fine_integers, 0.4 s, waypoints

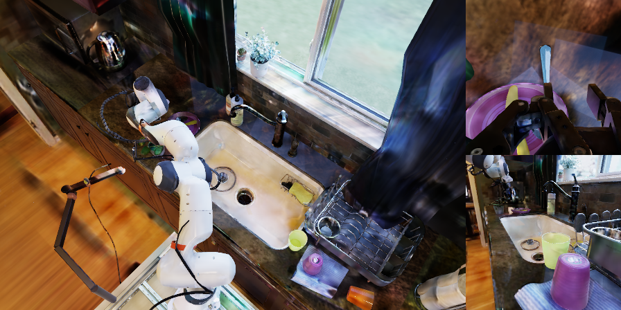R 438 752 106, 21 23 -95, 48 82 30, 41. Camera -128 -277 1429, 40 36 -84, 67 -74 0
43795,75248,10637,7877,28669,4229,4102

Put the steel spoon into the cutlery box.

43874,76159,10169,7619,28850,4463,4189
